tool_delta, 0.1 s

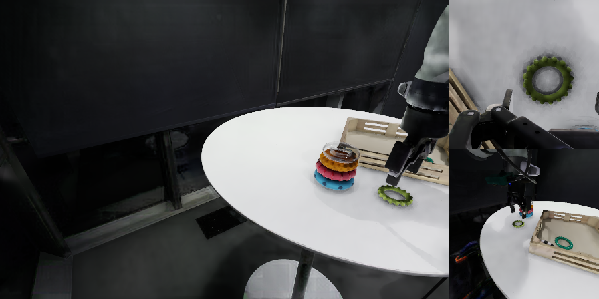R 393 305 404, 0 100 0, -86 0 -51, 89. Camera 360, -2 47 88, 100 4 0

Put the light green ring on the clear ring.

R500500502500500500500
